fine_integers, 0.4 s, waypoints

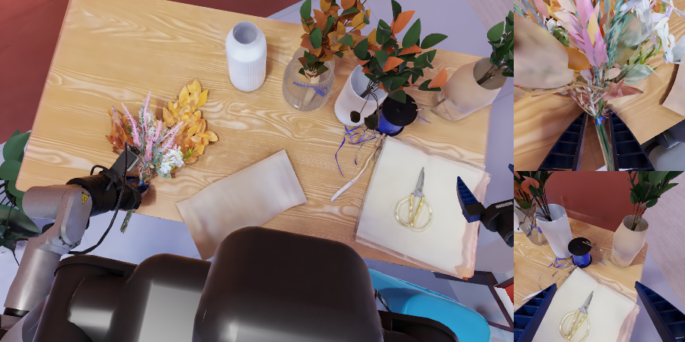R 340 -415 279, 74 31 -59, 40 -92 3, 102. L 229 329 28, 33 -30 -90, -42 -90 14, 27. Camera 117 8 1160, 17 3 -98, 18 -98 0
33951,-41530,27945,-26088,-5629,-13262,10220,22934,32863,2808,27952,-5819,5768,2652

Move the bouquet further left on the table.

33951,-41530,27945,-26088,-5629,-13262,10220,23561,34466,5913,27933,-5815,5756,0
